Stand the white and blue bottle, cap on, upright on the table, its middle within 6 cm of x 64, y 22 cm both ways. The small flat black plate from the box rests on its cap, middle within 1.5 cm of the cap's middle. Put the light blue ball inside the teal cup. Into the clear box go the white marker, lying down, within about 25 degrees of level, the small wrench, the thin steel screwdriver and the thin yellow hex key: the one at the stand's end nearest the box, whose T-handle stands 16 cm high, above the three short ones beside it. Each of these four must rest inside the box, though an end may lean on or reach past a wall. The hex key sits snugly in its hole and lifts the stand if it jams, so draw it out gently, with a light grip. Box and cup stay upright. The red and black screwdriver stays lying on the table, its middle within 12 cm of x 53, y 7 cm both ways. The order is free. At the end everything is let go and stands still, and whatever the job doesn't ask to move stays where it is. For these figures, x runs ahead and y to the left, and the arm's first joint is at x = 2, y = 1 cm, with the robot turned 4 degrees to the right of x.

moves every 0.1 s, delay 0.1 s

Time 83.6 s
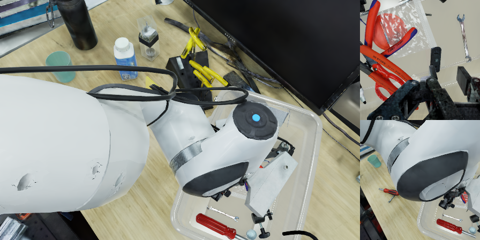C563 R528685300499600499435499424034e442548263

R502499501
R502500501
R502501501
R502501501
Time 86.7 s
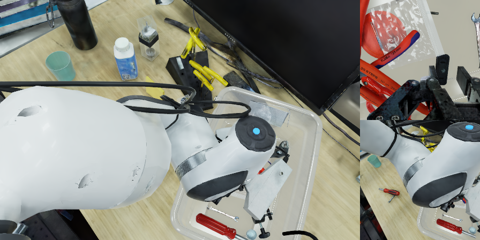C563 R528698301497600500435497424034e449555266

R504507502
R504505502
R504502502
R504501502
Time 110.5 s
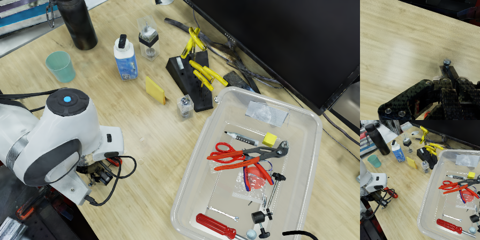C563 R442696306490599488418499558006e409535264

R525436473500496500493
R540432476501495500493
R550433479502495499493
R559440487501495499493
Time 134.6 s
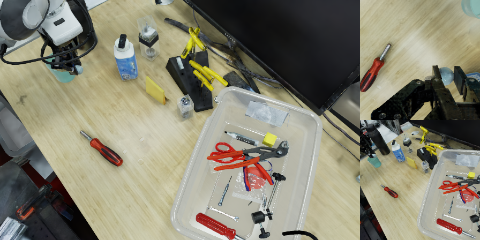C563 R429661374500600499510501599024e402537274

R477519528500506499490
R476520529500506499490
R475521531500507499490
R473521533501507499490
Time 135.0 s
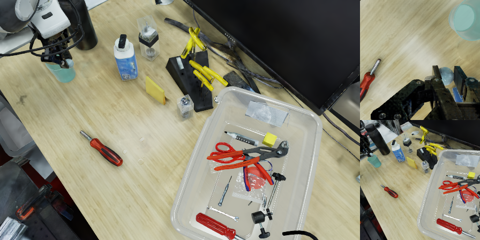C563 R420663381500600500512500599024e401539280

R480519526500506499490
R482519524500506499490
R485518522500506499490
R486517521500506499490
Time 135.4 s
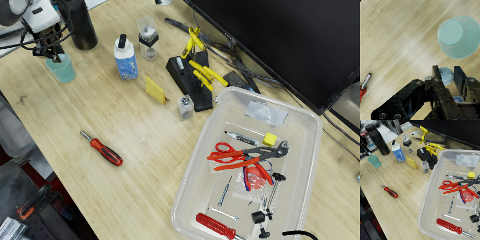C563 R413666388500600500513500599024e400542285

R487517519500506499490
R490516516500506499490
R492515514500505499490
R493514513500505499490
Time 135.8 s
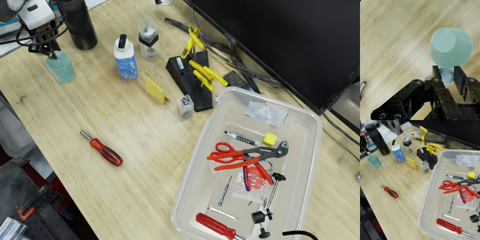C563 R409668392500600500514500599024e399543288

R493514512500505499490
R493514512500505499490
R493514512500505499490
R494514511500505498490
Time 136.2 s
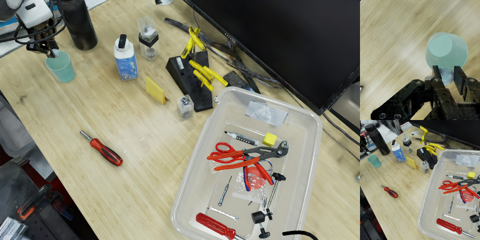C563 R407668394500600501515499599024e399544290

R496513509500505498490
R498512507500505498490
R500512506500505498490
R502511505500505498490
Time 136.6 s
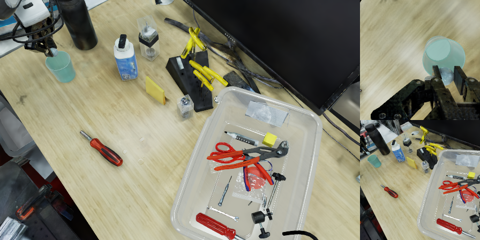C563 R406669395500600501515499599024e399545291

R502511505500505498490
R502511505500504498490
R502510505500503498490
R503508504
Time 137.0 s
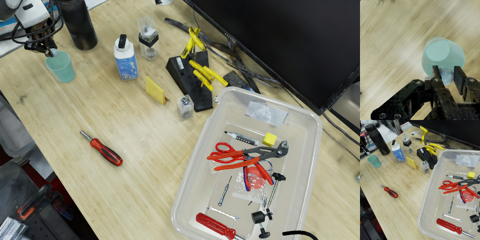C563 R405670396500600501518499598024e398546292

R503504502
R503500501
R502498500
R501497499
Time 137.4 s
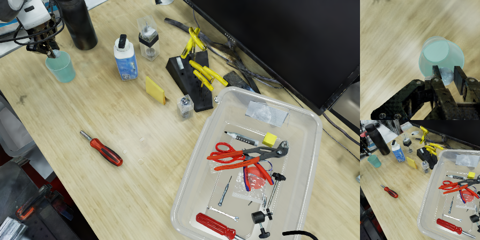C563 R406672397501600501519499598024e398547293

R500498498
R500498498
R500498498
R500498498
R500498498
R500499498
R500498498
R500499498
R500499497
R500499497
R500499497
R500499497
R500499497
R500500497
R500500497
hold
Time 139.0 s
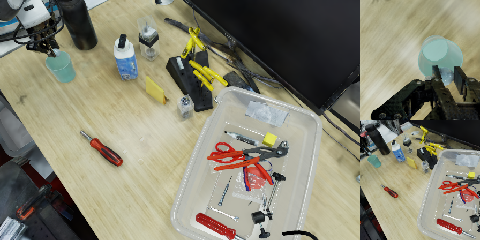C563 R406672397501600501519499598024e398547293

hold
hold
R497510500
R494520500
R493529500
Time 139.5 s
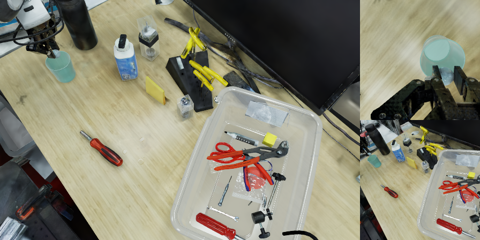C563 R406672396501600500519500598024e398547293

R493533504
R494531507
R496529509
R497525510
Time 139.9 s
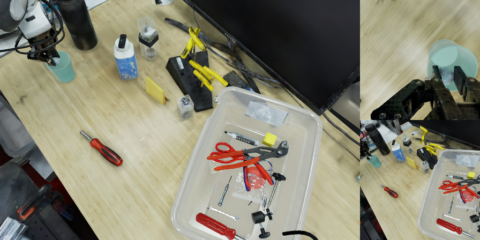C563 R405679394501600499518501598024e398548295

R498522510
R498520510
R498518510
R498517510
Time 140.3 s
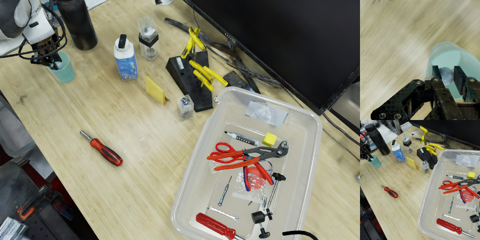C563 R405683394502600499518501598024e398550297

R498517510
R498518510
R498516510
R498514510
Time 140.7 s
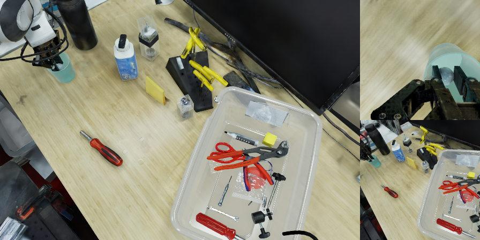C563 R405686394502600499518501598024e398551298

R497511510
R497509510
R497508509
R498505507
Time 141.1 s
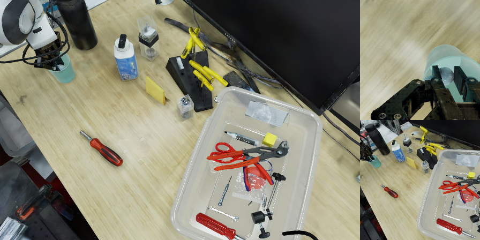C563 R405688394502600500518500598024e398552300

R498503506
R499501503
R499499502
hold
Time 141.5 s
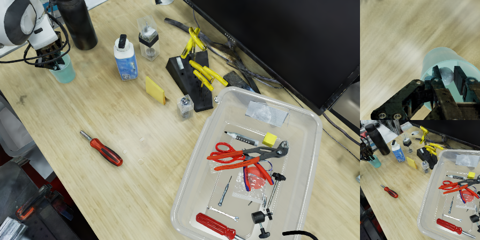C563 R404689396502600501519499598024e398553301

hold
R500499498
R500499498
R500499498
R500499498
R500499498
R500499498
R500499498
R500499498
R500499498
R500499498
R500499498
R500499498
R500499498
R500499498
R500499498
R500499498500500501514
R500499498500500501506
